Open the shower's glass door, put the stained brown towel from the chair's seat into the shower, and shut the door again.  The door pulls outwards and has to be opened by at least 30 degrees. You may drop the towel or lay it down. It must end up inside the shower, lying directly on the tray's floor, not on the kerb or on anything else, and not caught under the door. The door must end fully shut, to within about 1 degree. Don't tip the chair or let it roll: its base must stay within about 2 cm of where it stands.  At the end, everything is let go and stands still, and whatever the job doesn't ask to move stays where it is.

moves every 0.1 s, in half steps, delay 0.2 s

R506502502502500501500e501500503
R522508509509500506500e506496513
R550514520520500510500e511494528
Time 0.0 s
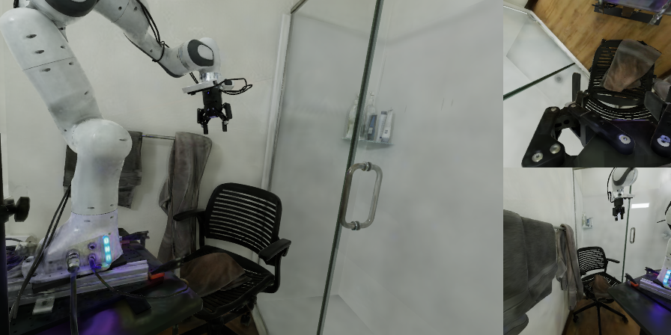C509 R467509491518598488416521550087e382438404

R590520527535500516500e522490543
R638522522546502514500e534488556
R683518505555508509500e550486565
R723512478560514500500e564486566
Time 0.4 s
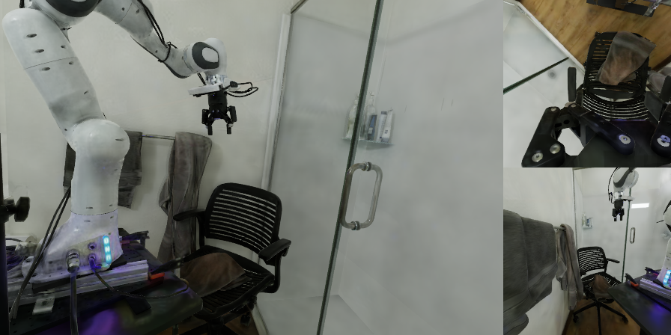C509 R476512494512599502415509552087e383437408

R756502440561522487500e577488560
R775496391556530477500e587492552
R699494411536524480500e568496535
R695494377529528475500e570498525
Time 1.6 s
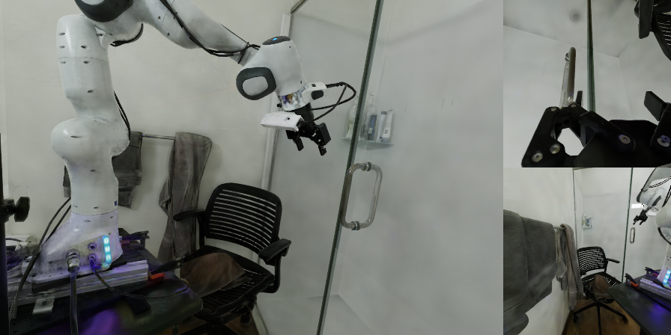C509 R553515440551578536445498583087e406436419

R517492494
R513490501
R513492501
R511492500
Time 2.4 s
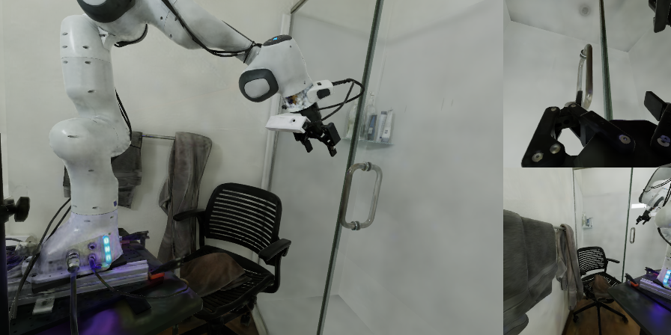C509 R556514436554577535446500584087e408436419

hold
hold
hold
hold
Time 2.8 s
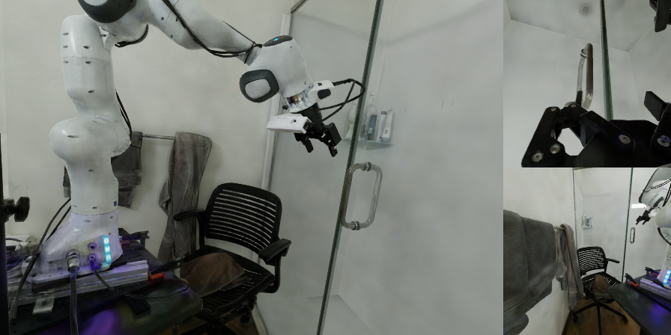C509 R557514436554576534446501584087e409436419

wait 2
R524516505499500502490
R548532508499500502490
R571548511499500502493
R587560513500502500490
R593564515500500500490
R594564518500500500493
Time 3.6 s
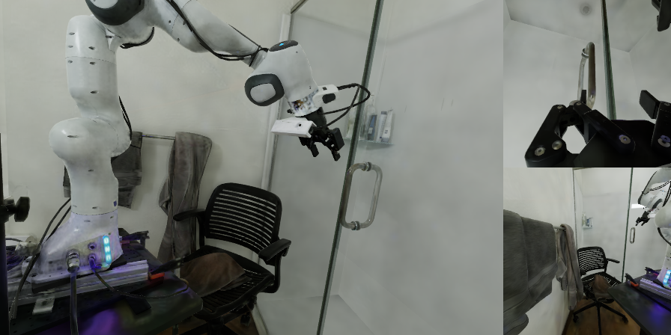C509 R563518437554577534446500584074e416438419

R587560519500500500491
R576552521501500498491
R563544520501500498494
R545530518
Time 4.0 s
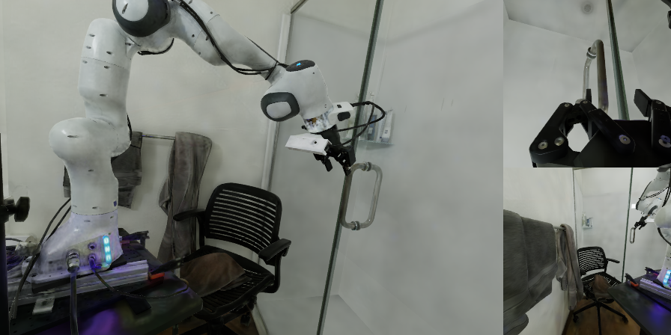C509 R574528439554577534446500584057e429442420

R535522516501500498492
R528516515501500498492
R524516516498500499494
R520514514
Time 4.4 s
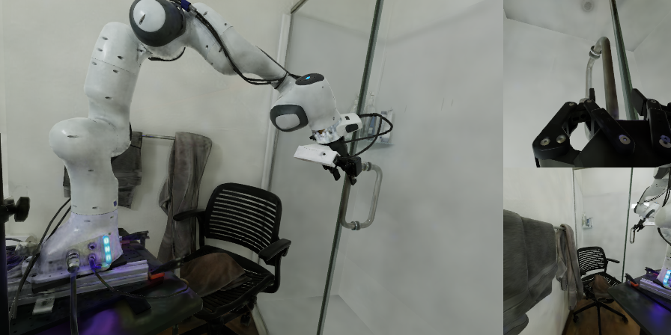C509 R580533441554577535447499585050e436445421

R518516516
R516514515
R515516512
R515514512
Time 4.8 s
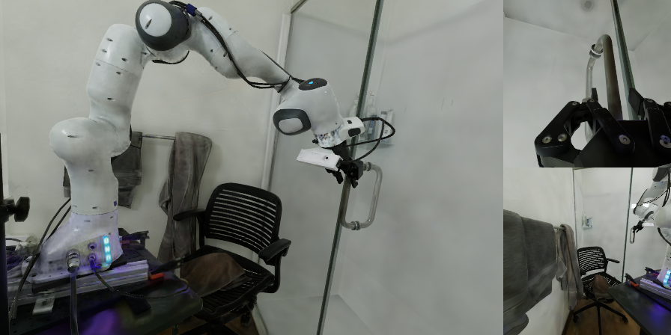C509 R582536442554577535446499584050e439447421

R511510511
R507504509
R505500509
R504498506
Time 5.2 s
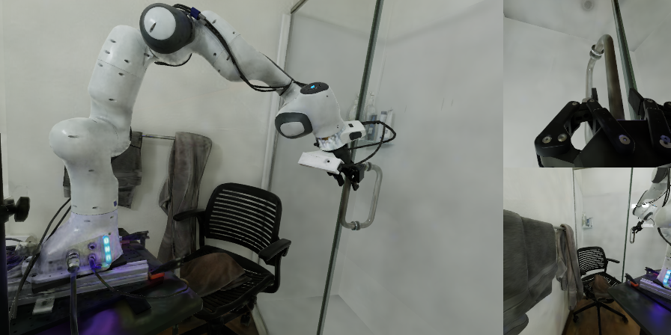C509 R583538443554577534447500584050e440448421

R502498505
R502500507
R500500504
hold
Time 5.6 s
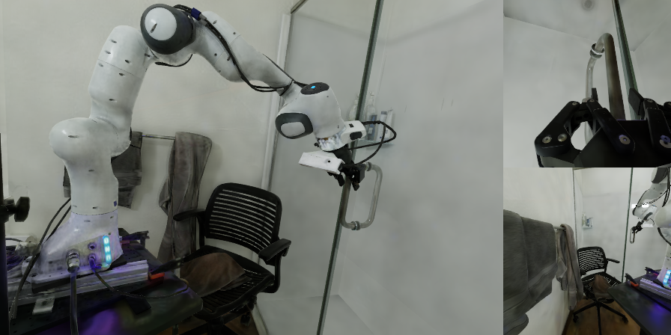C509 R584537443554577534446500584050e441448421

hold
R500502496
R500502496
hold
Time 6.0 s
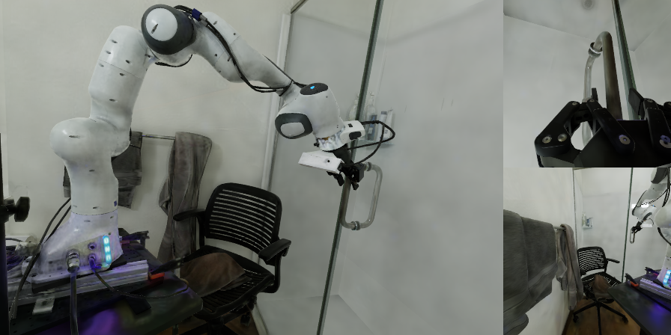C509 R584537444554577534446500584050e441448422

hold
hold
hold
R498500499502500501460
R498500499502500501460
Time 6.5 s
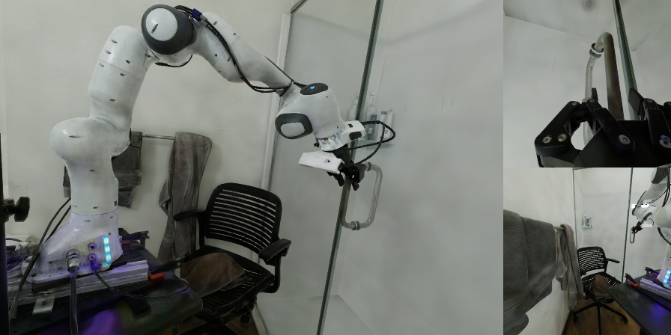C509 R584537444554577534446501584050e441448422

R498500499502500501460
R498500499502500501464
R498500499502500501474
R498500499500500500479
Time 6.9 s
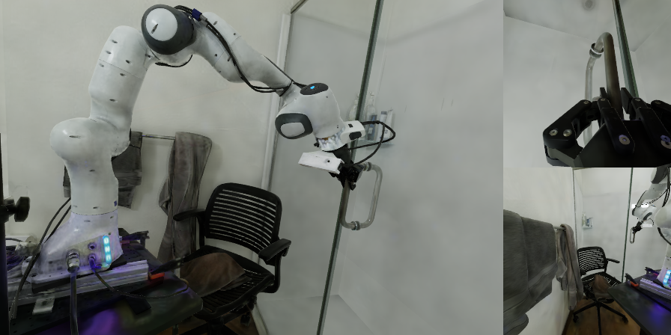C509 R584537444554577534446500584020e441448422

R498500499500500500479
R498500499500500500479
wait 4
R485500494
R472500489500498500490
R463500485
R452500481500496500490
R446500479
R440500477
R437500475
R431500473
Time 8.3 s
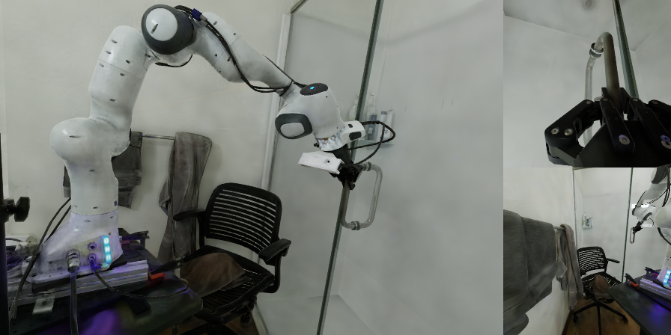C509 R584537444555576534446500584020e441448422

R429500472
R426500471499494502490
R422500469499494502490
R420500468499494504490
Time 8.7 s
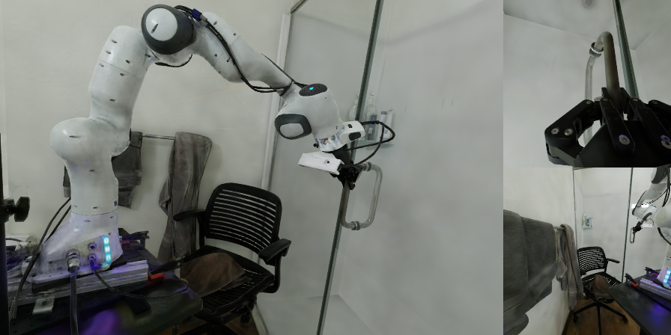C509 R584537444555576535446500584020e441448422

R414500466499494504490
R411500465499494504490
R407500463499494504490
R403500462498494506490
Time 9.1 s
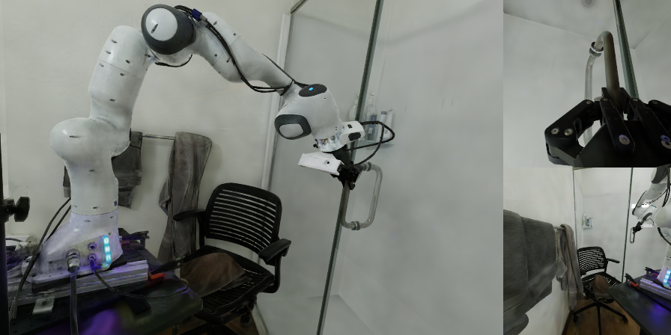C509 R584537444556575535446500584020e441448422

R400500459498494506490
R398500458498492506490
R397500457498492506490
R397500457498492506490
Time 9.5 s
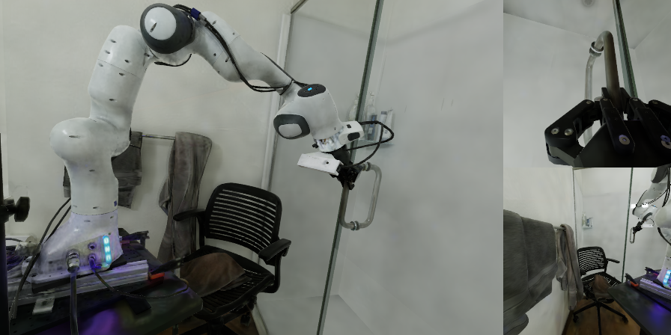C509 R583537443556575535446500584020e440447422

R395500456498494506490
R393500456498494506490
R394500454498494506490
R394500454498494506490
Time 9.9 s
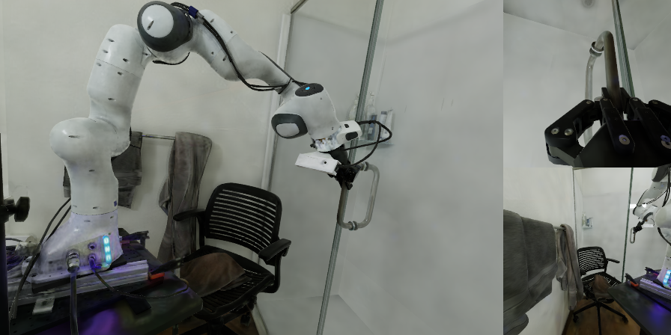C509 R581537443555575535445501584020e438446421

R394500454500494506490
R394500454500494506490
R394500452500494504490
R394500452500494504490
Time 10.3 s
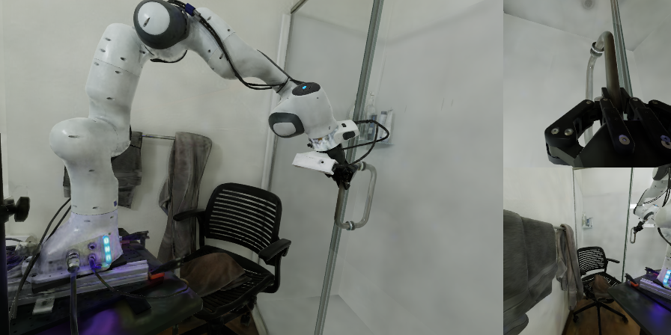C509 R578537442555576535445501583020e436445421

R392500451500494506490
R392500451500494506490
R393500449500494506490
R393500449500494506490
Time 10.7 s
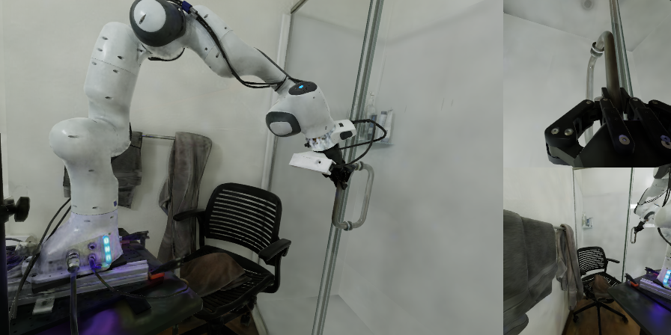C509 R576537441555575536444501583020e434444421

R393500449500494504490
R392500447500494504490
R392500447500494504490
R392500447500494504490
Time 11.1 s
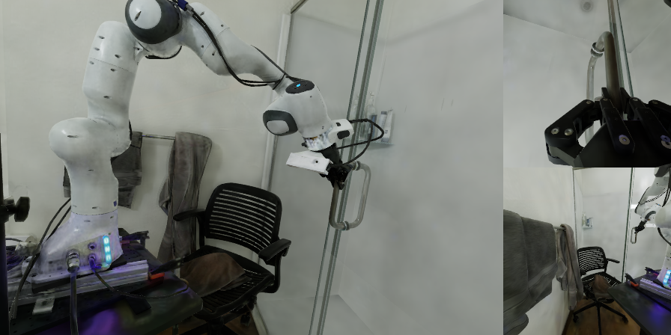C509 R573537439554576537443501582020e432443420

R393500445500496504490
R395500446500496504490
R395500446500496504490
R395500444500496504490
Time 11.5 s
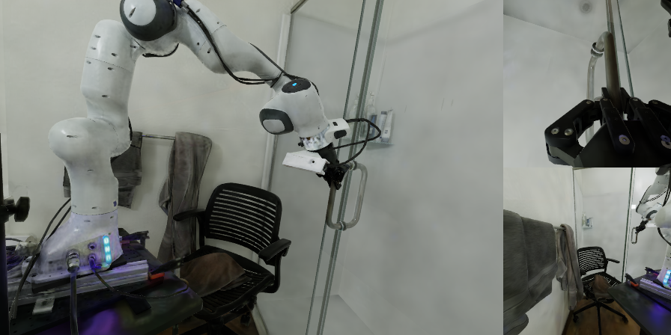C509 R570537438554576537442501581020e430442420

R395500444500496504490
R393500443500496504490
R394500441
R394500441
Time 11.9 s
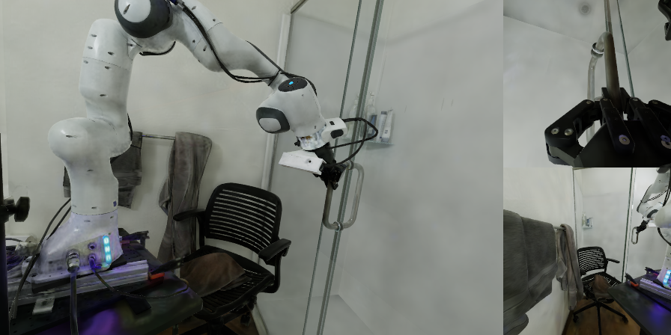C509 R567537436553576538441501581020e427441419

R395500439499496504490
R395500439
R402500442
R402500442
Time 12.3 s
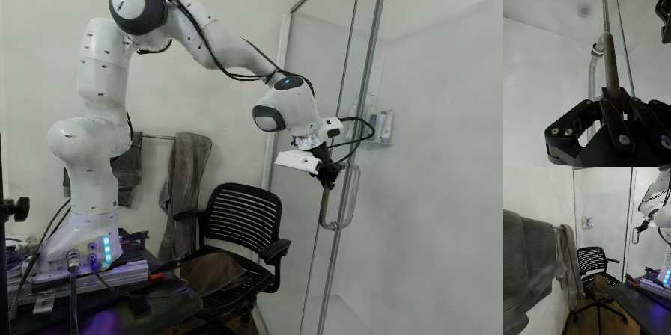C509 R563537435552576538441501580020e425440419

R404500443499496502490
R408500444
R406500444
R406500444
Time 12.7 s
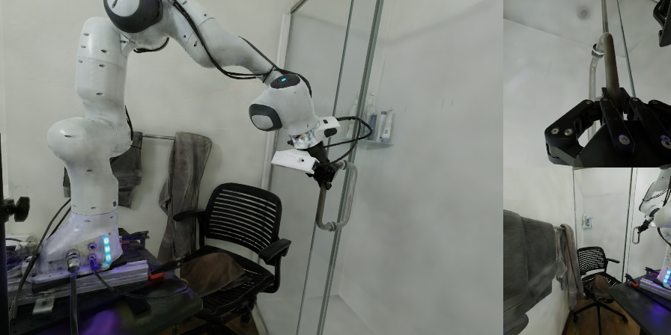C509 R561537433552576538440501580020e423439419

R408500444
R412500446
R417500448
R420500451
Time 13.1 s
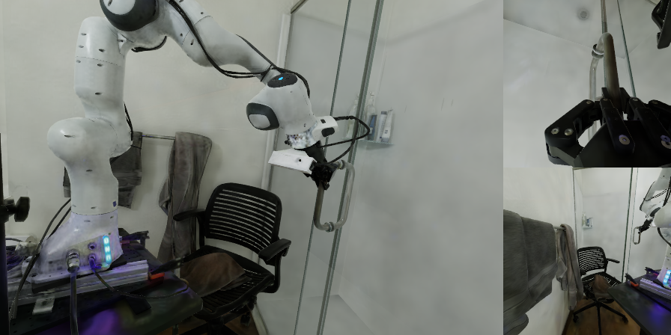C509 R558537432552577538440501580020e421439419

R424500453
R426500454
R428500454
R428500454
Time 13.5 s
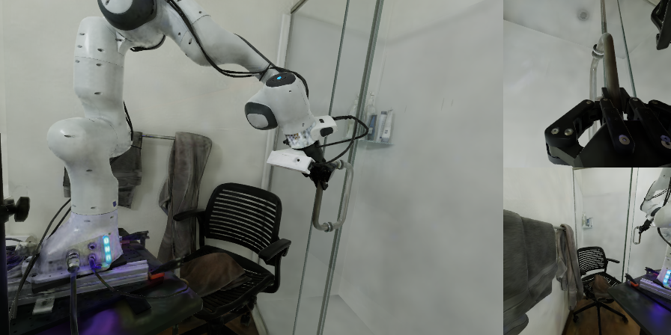C509 R558537432552577538440501580020e420438418

R428500454
R419500449502496501490
R412500444
R406500439
R399500434
R396500431499496502490
R393500428
R393500428
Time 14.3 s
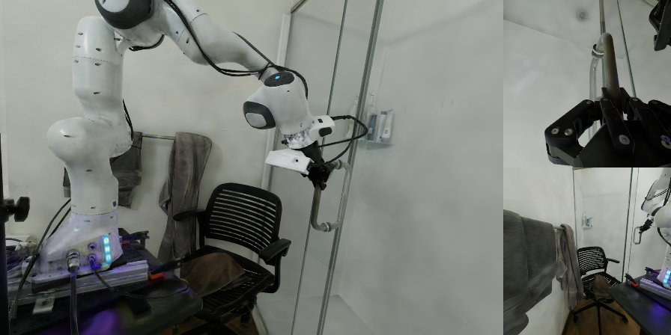C509 R555537430551576540438500579020e418438418

R394500426500496500490
R394500424
R394500424
R395500422
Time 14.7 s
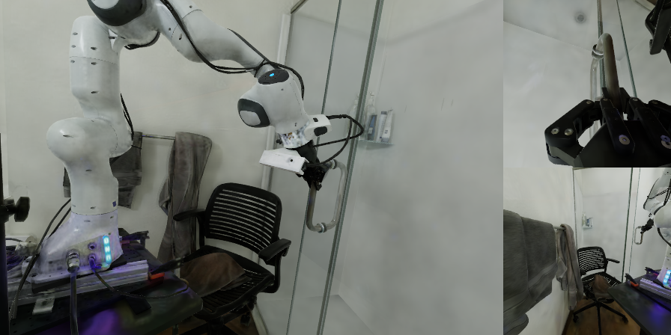C509 R550537427550577541437500577020e415437418

R396500420498498499490
R396500420
R397500418
R397500417498498499490
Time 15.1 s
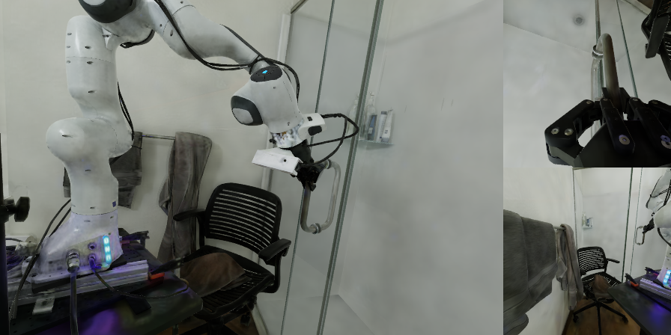C509 R545537424549577542436499576020e411436417

R398500415
R399500413496496499490
R397500412
R398500410
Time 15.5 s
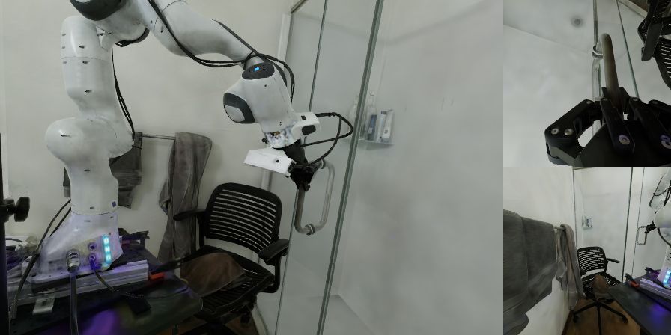C509 R540537420548576543434498575020e406436416

R400500409496498499490
R401500407
R402500405495498496490
R404500404495498496490
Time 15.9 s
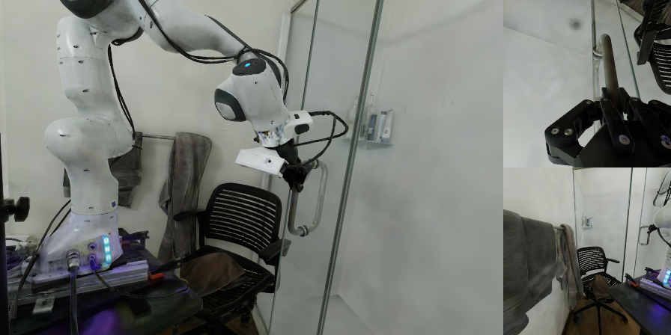C509 R534537415546577545433497574020e402435416

R404500404495498496490
R407500403495498496490
R408500401495500496490
R410500400495500496490
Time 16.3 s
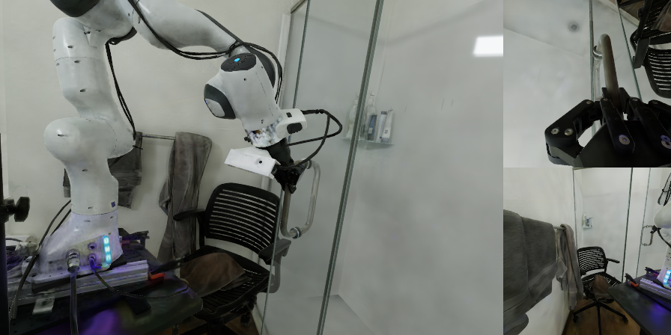C509 R527537409545576546431497572020e398435415

R411502398495500496490
R412502396493500495490
R414502395493500495490
R415502394493500495490
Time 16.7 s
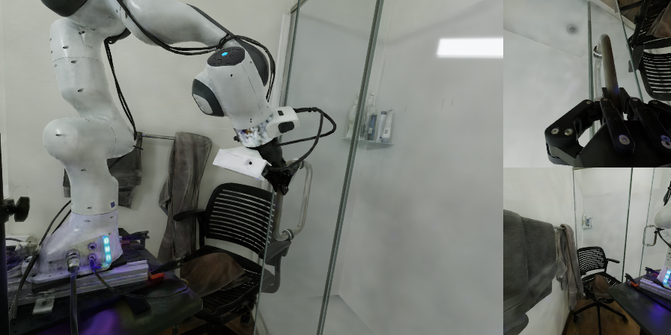C509 R521537403544576548429497570020e395435415

R418502392493500495490
R418502391493500495490
R419502389493502495490
R420502387493502495490
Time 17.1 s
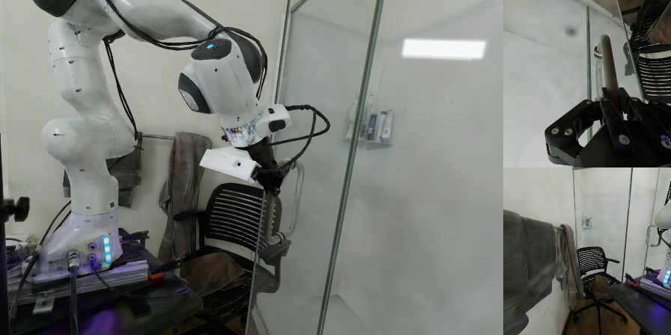C509 R515537396542576549427497568020e392435414

R423502384493502495490
R424502382493502497490
R427502381493500497490
R429502380493500497490
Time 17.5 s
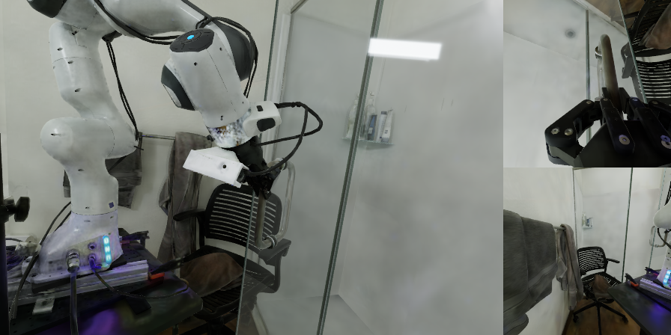C509 R508537388542576550426497567020e390435413

R432502379493498497490
R434502377493498497490
R437502376493496497490
R438502373493496497490
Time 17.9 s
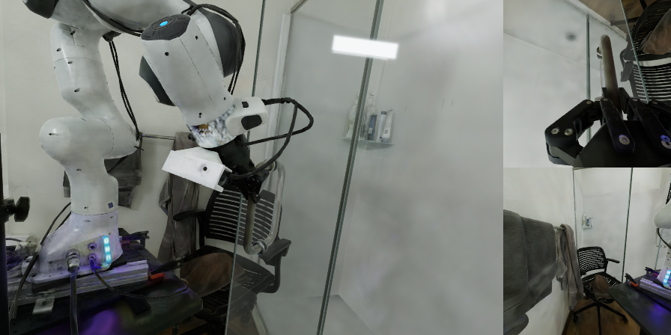C509 R502537378542576550425497566020e390436412

R442502374493496497490
R451502390493498497490
R457502397492498499490
R463502404492498499490
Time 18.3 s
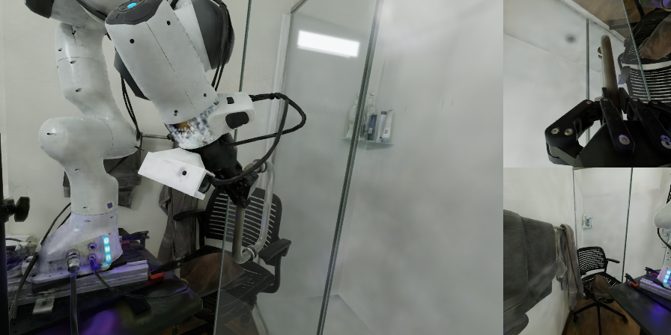C509 R496537368541575552423497564020e392436410

R466502411493498497490
R470502417493498497490
R475502426493498497490
R477502428492500499490
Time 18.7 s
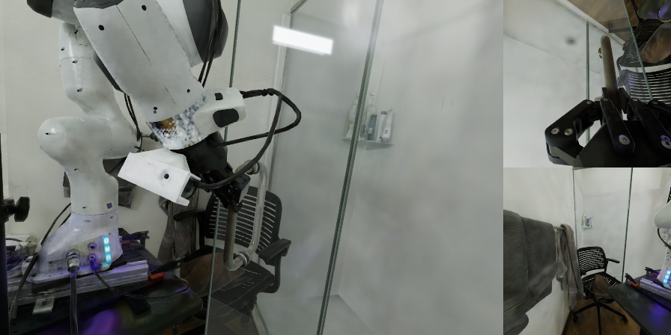C509 R493537362540575552423497563020e394436408

R477502428492500499490
R477502428492500499490
R475502426492500499490
R476502424492500499490
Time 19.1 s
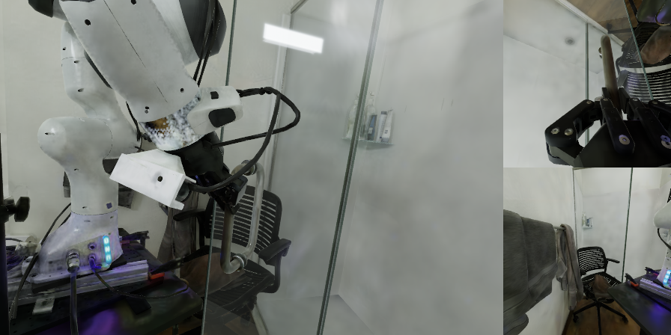C509 R492537360539575553422497562020e396436407

R477502427492502499490
R480502432492502499490
R482502437492502499490
R484502442490502498490
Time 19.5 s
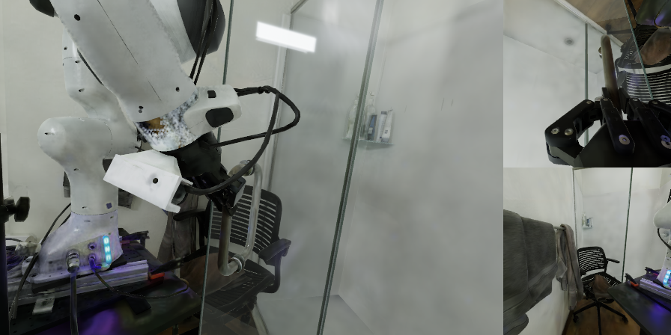C509 R491537357539575553421497561020e397436407

R485502445490502498490
R485502445490504498490
R485502445490504498490
R485502445490504498490
R485502445490504498490
R485502445490504498535
R485502445490504498535
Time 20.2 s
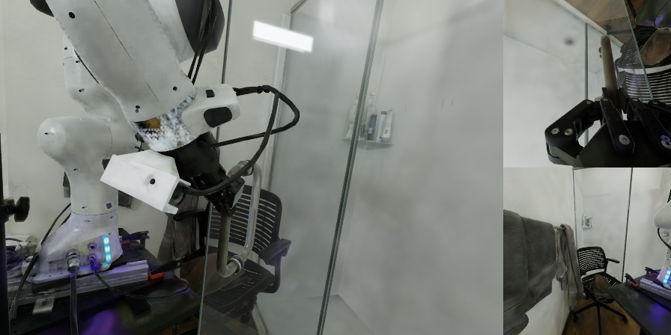C509 R491537357539575554421497561020e398436406

R485502445492502499534
R493496469495500496525
R501496492498496495515
R507496509500494496505
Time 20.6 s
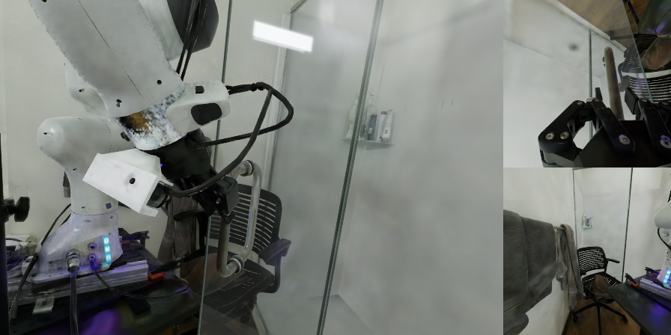C509 R488538349540578549424499565049e398436406

R508496514501494496500
R507496516
R506496513
R505496510
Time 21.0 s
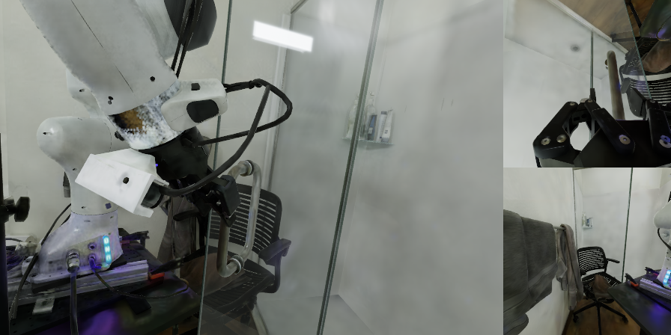C509 R488538349540578549422500563054e399436405

R504496506
R503496503
R504496501
R475460497499504502500
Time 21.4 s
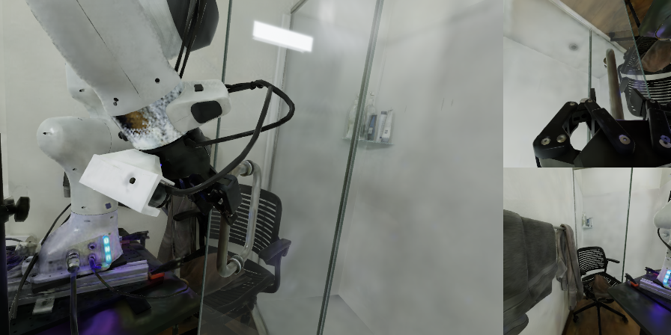C509 R489538350539577550421500562054e399436406

R447422492497506503500
R412400511490510509500
R384388534485514516500
R383404557483516517507
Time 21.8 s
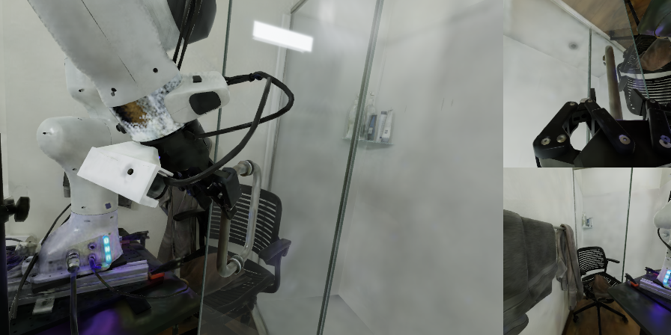C509 R485532349539578549421500562054e394436409

R393426574482516514507
R403452582482516514505
R425478565485512511500
R428486562486512514500
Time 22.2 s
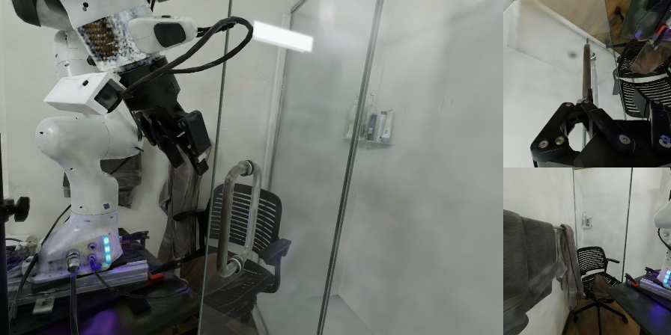C509 R472517355535584542424499565061e377438419

R425486561485514516500
R419482563482514519500
R433486551483514515500
R434486558482516514508
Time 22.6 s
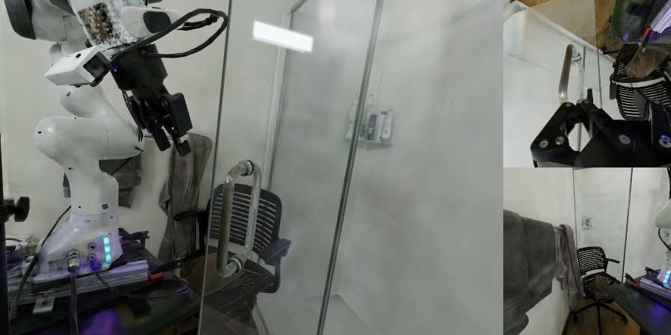C509 R463513364531588537426498567061e365443431

R436490565481518516508
R432490574480518518505
R445496558482516514500
R457500565482520514505
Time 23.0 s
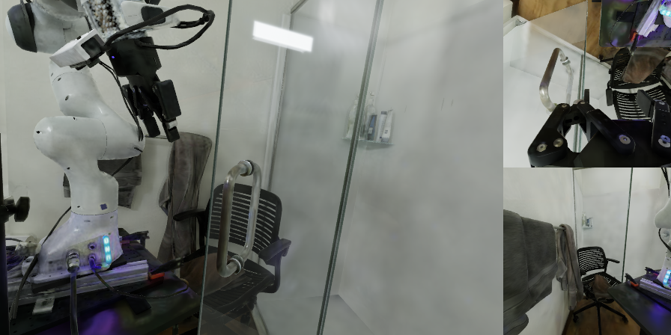C509 R456509373527592530429498570069e358449441

R468508571481522516505
R474512582479526520500
R479514565483522517500
R492518564484524513500
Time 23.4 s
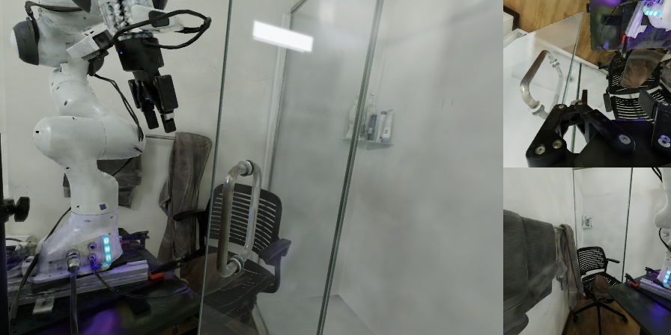C509 R452507384521595523433497574074e352457450

R504522566487524512500
R515526577487526512500
R513524561489522511500
R516524564488524508509
